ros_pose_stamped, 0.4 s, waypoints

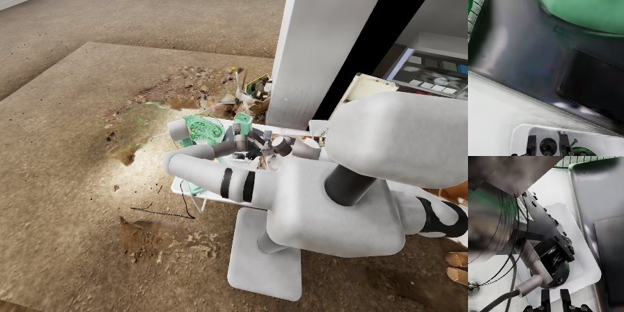R 385 228 46, 17 64 -75, 96 -29 -3, 10. L 414 305 19, 42 13 -90, 25 -97 -3, 23. Camera -181 208 891, 54 10 -84, 18 -98 0
right_pose: {position: {x: 0.3846, y: 0.2279, z: 0.0459}, orientation: {x: -0.754, y: -0.553, z: -0.276, w: 0.223}}
right_gripper: {position: 0.0103}
left_pose: {position: {x: 0.4136, y: 0.3047, z: 0.0191}, orientation: {x: -0.966, y: -0.119, z: -0.225, w: 0.041}}
left_gripper: {position: 0.0231}

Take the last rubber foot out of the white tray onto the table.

right_pose: {position: {x: 0.3827, y: 0.2265, z: 0.0439}, orientation: {x: -0.755, y: -0.554, z: -0.272, w: 0.222}}
right_gripper: {position: 0.0095}
left_pose: {position: {x: 0.4117, y: 0.3021, z: 0.0109}, orientation: {x: -0.967, y: -0.118, z: -0.224, w: 0.041}}
left_gripper: {position: 0.0239}
